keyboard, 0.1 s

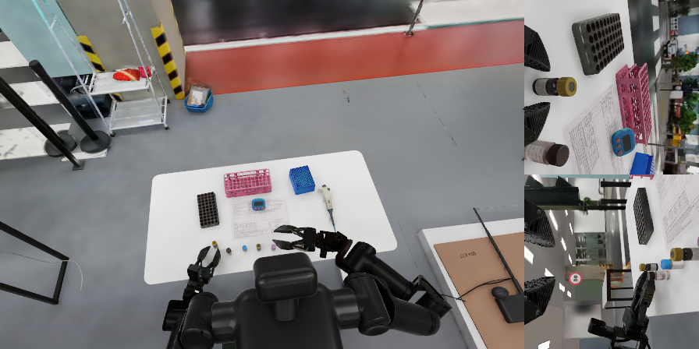R 21 1128 428, -96 20 19, -21 -3 -98, 34. L -266 1339 446, 25 31 92, 96 0 -26, 36. Camera 1366, -2 84 54, 100 3 0

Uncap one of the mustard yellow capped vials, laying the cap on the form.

R> x2 L> d1 f2 w5 x1
